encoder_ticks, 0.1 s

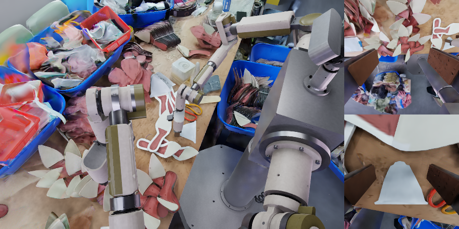R joints -27 82 -88 -119 -84 -119, 418 -66 30, 4 1 -100, 33 -94 1, 84. L joints -32 39 -104 -115 109 -57, 416 369 446, 3 1 -100, 0 -100 -1, 84. Camera 175 547 1073, 24 -53 -81, -91 -41 0
1741,2976,1051,696,1090,692,84,1681,2494,869,743,3283,1402,84

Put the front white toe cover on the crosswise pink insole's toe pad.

1738,2973,1049,693,1092,688,84,1681,2494,869,743,3283,1402,84
